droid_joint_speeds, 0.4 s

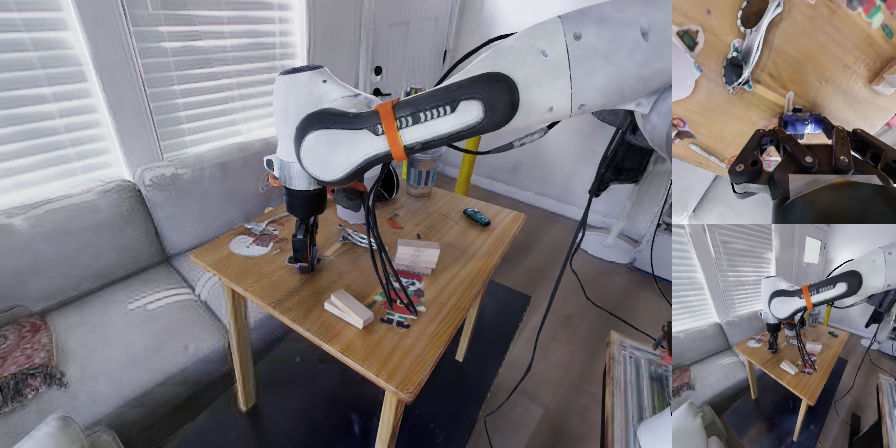R joints 17 31 -5 -81 2 112 -16, 688 161 9, 0 0 -100, -48 88 0, 67. Camera 339 587 433, 47 -71 -53, -83 -56 1

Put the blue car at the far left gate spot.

[0.01, 0.00, -0.01, 0.00, 0.00, 0.00, -0.01, 0.63]
